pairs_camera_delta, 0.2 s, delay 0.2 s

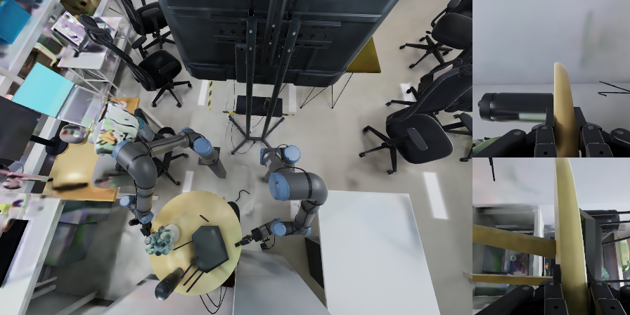R 4 554 992, -91 40 -8, -4 -30 -95, 21. L -561 537 1027, 43 86 -28, 4 29 96, 20. Camera 2058, -5 -29 -96

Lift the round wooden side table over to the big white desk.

R: position x=+30 y=-18 z=+5 rotation rx=+0.0 ry=-0.4 rz=-1.3 grip=-13 | L: position x=+28 y=-8 z=-1 rotation rx=-0.3 ry=-0.5 rz=-0.7 grip=-12
